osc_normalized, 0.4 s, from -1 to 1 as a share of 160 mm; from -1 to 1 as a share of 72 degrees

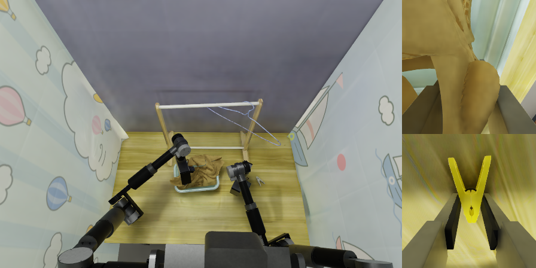R 411 -111 15, 0 0 -100, -90 43 0, 17. L 402 161 87, -35 -6 -94, -89 -31 35, 14. Camera 58 56 1307, 45 2 -89, 3 -100 -1

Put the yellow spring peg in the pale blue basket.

[-0.007, 0.003, 0.000, 0.000, 0.000, 0.000, 0.72, -0.025, 0.001, 0.009, 0.004, -0.001, 0.001, 1.00]
